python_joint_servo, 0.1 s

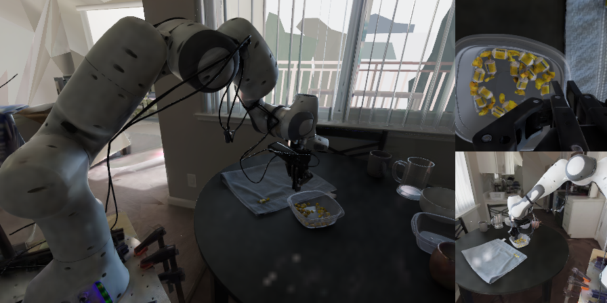R joints -17 43 19 -95 -18 136 22, 684 -12 99, 1 -1 -100, 20 98 -1, 13. Camera 35 -514 601, 51 75 -41, 82 -57 -1
arm.servo_j([-0.303, 0.747, 0.330, -1.660, -0.306, 2.366, 0.377])
arm.gripper.move(0.013)

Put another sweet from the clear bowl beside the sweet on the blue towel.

arm.servo_j([-0.310, 0.785, 0.306, -1.548, -0.263, 2.290, 0.389])
arm.gripper.move(0.038)
